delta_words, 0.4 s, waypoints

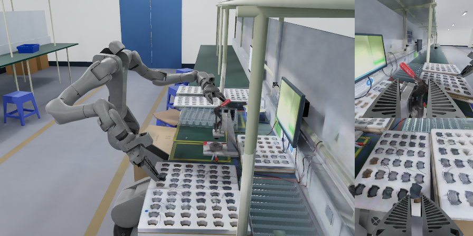R -97 736 1242, 56 83 1, 1 0 -100, 25. L 239 532 1734, 22 19 -96, -97 0 -23, 69. Camera 818, 0 34 94, 100 0 0

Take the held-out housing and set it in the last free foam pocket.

R left 4 down 4 near 9 tipaway 0 close 4 L right 7 up 4 near 4 tipnear 1 ccw 1 open 1
